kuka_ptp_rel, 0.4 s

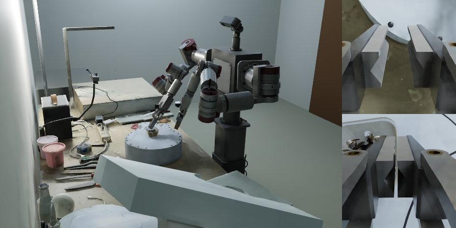R joints 151 -90 -128 -101 16 117 64, 412 -106 143, 61 13 -79, -1 -99 -17, 2. L joints 1 74 -17 -113 -76 92 -77, 332 112 220, 22 -27 -94, -58 -81 10, 17. Camera 943 1676 895, -32 -88 -34, -94 34 0

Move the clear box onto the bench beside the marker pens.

R: PTP_REL {A1 -0.58, A2 -1.68, A3 3.16, A4 -0.72, A5 -2.69, A6 2.04, A7 -3.32}
R: GRIP(0.0)
L: GRIP(16.9)
